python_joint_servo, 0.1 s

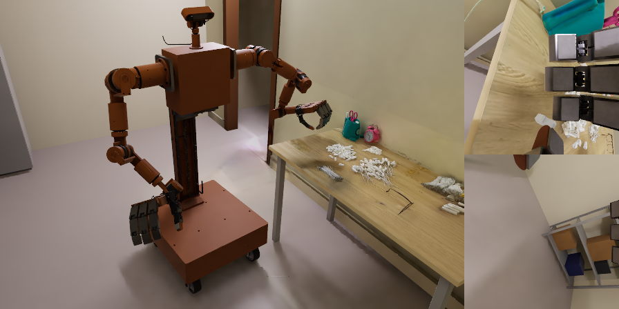R joints 109 -80 -140 -44 -98 93 150, 505 -447 17, 58 15 -80, -16 98 6, 114, tips -129 -30 147, -226 -162 111, -205 -196 107, -176 -221 95. L joints -89 -30 18 66 75 -129 8, 233 713 72, 28 -1 -96, 56 81 16, 13, tips -134 68 121, -117 89 117, -85 107 115, -63 131 103. Torso joints 584. Base. Camera 1587 -909 987, -71 52 -47, 58 81 0
right.servo_j([1.905, -1.391, -2.443, -0.774, -1.710, 1.630, 2.626])
right.gripper.move(0.114)
right.move_thumb(-0.129, -0.030, 0.147)
right.move_index(-0.226, -0.162, 0.111)
right.move_middle(-0.205, -0.196, 0.107)
right.move_ring(-0.176, -0.221, 0.095)
left.servo_j([-1.549, -0.517, 0.310, 1.153, 1.304, -2.259, 0.136])
left.gripper.move(0.013)
left.move_thumb(-0.134, 0.068, 0.121)
left.move_index(-0.117, 0.089, 0.117)
left.move_middle(-0.085, 0.107, 0.115)
left.move_ring(-0.063, 0.131, 0.103)
torso.move(0.584)
base.move(0.000, 0.000, 0.000)

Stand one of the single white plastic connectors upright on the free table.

right.move_index(-0.225, -0.162, 0.112)
left.servo_j([-1.542, -0.513, 0.249, 1.147, 1.197, -2.190, 0.014])
left.gripper.move(0.012)
left.move_index(-0.118, 0.090, 0.118)
left.move_middle(-0.085, 0.106, 0.115)
left.move_ring(-0.062, 0.130, 0.103)
base.move(0.000, 0.000, -0.001)
